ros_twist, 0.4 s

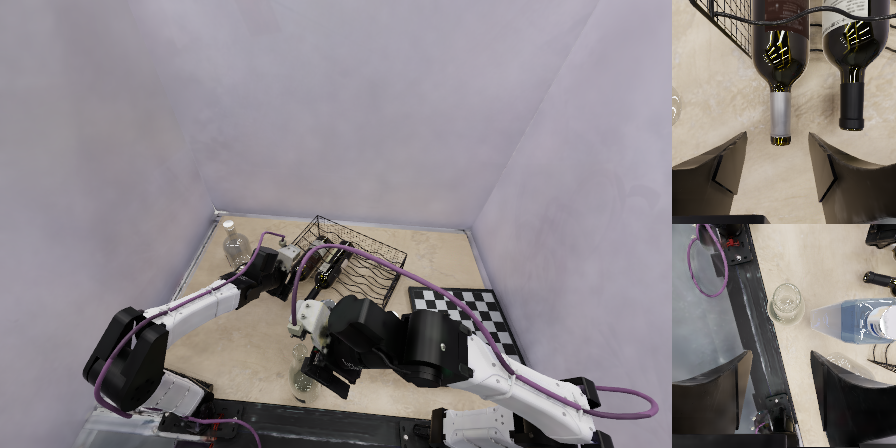R 73 -12 317, 15 66 -74, 97 -23 -1, 63. L 357 164 107, 65 -24 -72, -43 -90 -8, 64. Camera -94 -27 873, 70 3 -72, 8 -100 3

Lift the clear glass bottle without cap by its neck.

right_twist: {linear: {x: 0.007, y: 0.019, z: -0.020}, angular: {x: 0.00, y: 0.00, z: 0.01}}
right_gripper: {position: 0.064}
left_twist: {linear: {x: 0.000, y: 0.000, z: 0.000}, angular: {x: 0.00, y: 0.00, z: 0.00}}
left_gripper: {position: 0.064}
